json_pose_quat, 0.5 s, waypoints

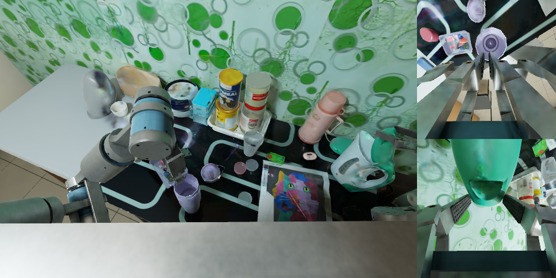R 474 -638 436, 83 22 -51, -26 96 -1, 68. L 307 98 414, 4 2 -100, -82 -57 -5, 9. Base. Camera 55 -2 1006, 57 0 -82, -1 -100 0
{"right": {"position": [0.474, -0.638, 0.436], "rotation": [0.489, -0.118, 0.862, 0.062], "gripper": 0.068}, "left": {"position": [0.307, 0.098, 0.414], "rotation": [0.020, -0.885, 0.465, -0.012], "gripper": 0.009}, "base": [0.000, 0.000, 0.000]}

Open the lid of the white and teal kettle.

{"right": {"position": [0.453, -0.645, 0.453], "rotation": [0.590, -0.112, 0.796, 0.076], "gripper": 0.028}, "left": {"position": [0.308, 0.098, 0.414], "rotation": [0.019, -0.885, 0.464, -0.013], "gripper": 0.008}, "base": [0.000, 0.000, 0.001]}
